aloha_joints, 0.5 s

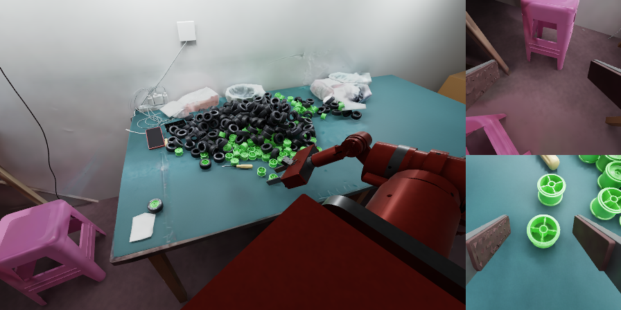R joints 76 -48 -58 -114 62 77 -20, 379 -506 28, 62 17 -77, 27 -96 1, 66. L joints -79 -88 103 -102 17 43 -22, 548 410 -123, 76 2 -65, 2 -100 -1, 94. Torso joints 576. Base. Head -42 42. Camera 96 -39 611, 55 -49 -67, -67 -74 0
[-1.370, -1.538, 1.805, -1.780, 0.302, 0.755, -0.376, 1.00, 1.334, -0.837, -1.016, -1.991, 1.077, 1.352, -0.346, 0.70, 0.576, 0.000, 0.000, 0.000, -0.732, 0.734]

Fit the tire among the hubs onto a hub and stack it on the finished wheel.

[-1.370, -1.538, 1.805, -1.780, 0.302, 0.755, -0.376, 1.00, 1.296, -0.816, -0.937, -2.046, 1.127, 1.402, -0.292, 0.70, 0.576, 0.000, 0.000, 0.000, -0.732, 0.732]
